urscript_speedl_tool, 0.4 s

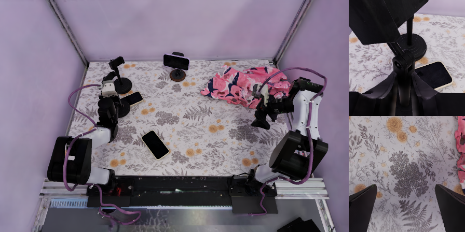R 314 771 442, -65 70 29, 39 -1 92, 86. L -313 801 589, -15 13 98, 99 3 15, 17. Camera 955, -3 87 50, 100 3 0

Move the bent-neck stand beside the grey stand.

speedl(in_tool([0.000, 0.000, 0.000, 0.00, 0.00, 0.00]), a=5) # right
rq_move(0) # right
speedl(in_tool([-0.005, 0.112, 0.082, -0.69, -0.04, -0.01]), a=5) # left
rq_move(255) # left
